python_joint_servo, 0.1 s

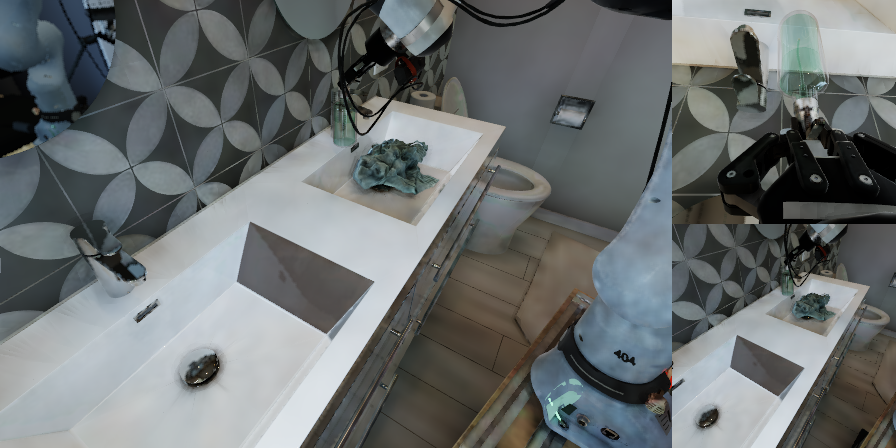R joints -20 18 7 -103 50 153 -71, 758 -132 330, 66 23 -71, -34 94 -1, 29. Camera 63 500 647, 57 -50 -65, -65 -76 0
arm.servo_j([-0.342, 0.308, 0.126, -1.806, 0.866, 2.662, -1.244])
arm.gripper.move(0.029)

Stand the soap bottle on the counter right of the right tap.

arm.servo_j([-0.391, 0.179, 0.134, -1.973, 0.974, 2.669, -1.345])
arm.gripper.move(0.000)
